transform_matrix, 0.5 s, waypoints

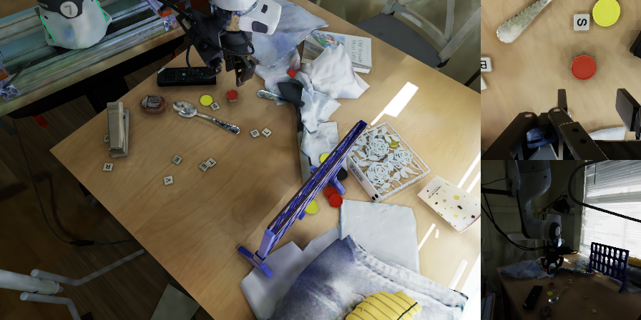R 405 243 95, -3 3 -100, -99 11 3, 50. Camera 844 -68 676, -37 28 -89, 58 81 2
matrix: -0.108 -0.994 -0.027 0.405 -0.994 0.108 0.027 0.243 -0.024 0.030 -0.999 0.095; gripper: 0.050

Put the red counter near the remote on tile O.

matrix: -0.091 -0.996 0.003 0.399 -0.996 0.091 0.001 0.230 -0.001 -0.003 -1.000 0.119
